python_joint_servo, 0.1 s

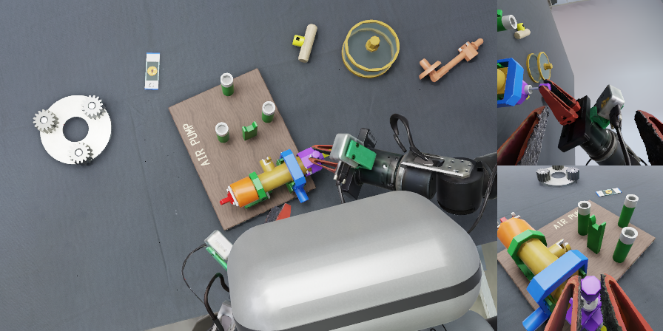R joints -2 124 -32 -92 -47 55, 304 -86 137, 51 71 -48, 82 -57 1, 12. L joints 37 148 -27 150 66 -135, 222 8 211, 81 -58 -5, -6 -17 98, 61. Camera 166 75 1037, 17 -5 -98, -26 -96 0
right.servo_j([-0.036, 2.156, -0.551, -1.605, -0.828, 0.965])
right.gripper.move(0.012)
left.servo_j([0.642, 2.580, -0.473, 2.621, 1.160, -2.365])
left.gripper.move(0.061)

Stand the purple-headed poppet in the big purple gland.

right.servo_j([-0.037, 2.151, -0.553, -1.581, -0.835, 0.969])
right.gripper.move(0.000)
left.gripper.move(0.062)
